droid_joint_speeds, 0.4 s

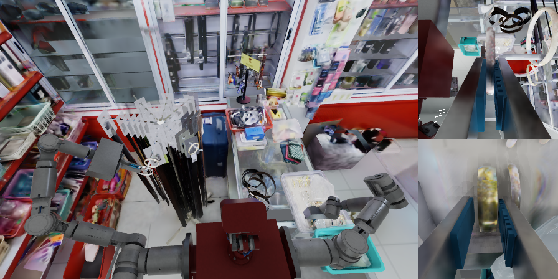R joints -9 35 -55 -97 -112 -31 -122, 240 -534 74, 0 -1 -100, -2 -100 1, 21. L joints -72 28 56 -68 15 -108 78, 313 369 649, 0 -77 -64, 100 -2 1, 6. Camera -103 75 1311, 64 -1 -77, -4 -100 -3

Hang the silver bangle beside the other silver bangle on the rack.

[0.00, 0.00, 0.00, 0.00, -0.01, 0.00, 0.01, 0.72, 0.22, 0.09, 0.04, 0.05, -0.05, 0.12, 0.18, 1.00]
